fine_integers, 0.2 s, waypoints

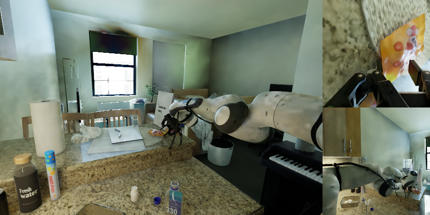R 928 -87 144, 62 33 -71, 62 34 70, 45. Camera -4 465 539, 85 -49 -19, -49 -87 3
92763,-8706,14449,13223,22235,9056,4543

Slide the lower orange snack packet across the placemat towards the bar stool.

92807,-8858,14332,13441,22107,9043,4525
